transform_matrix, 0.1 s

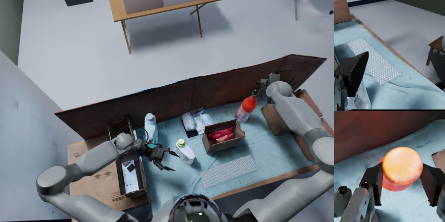R 667 -484 299, 49 -10 -87, -19 -98 1, 42. L 292 19 269, -36 -89 -27, -93 37 0, 74. Camera 57 55 1307, 47 0 -88, -5 -100 -2
right matrix: 0.852 -0.187 0.488 0.667 -0.157 -0.982 -0.102 -0.484 0.499 0.011 -0.867 0.299; gripper: 0.042
left matrix: -0.100 -0.929 -0.356 0.292 -0.251 0.370 -0.894 0.019 0.963 0.000 -0.270 0.269; gripper: 0.074

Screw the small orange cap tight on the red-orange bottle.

right matrix: 0.864 -0.101 0.493 0.666 -0.084 -0.995 -0.055 -0.485 0.496 0.006 -0.868 0.289; gripper: 0.000
left matrix: -0.100 -0.929 -0.356 0.292 -0.250 0.370 -0.895 0.018 0.963 -0.001 -0.270 0.269; gripper: 0.075
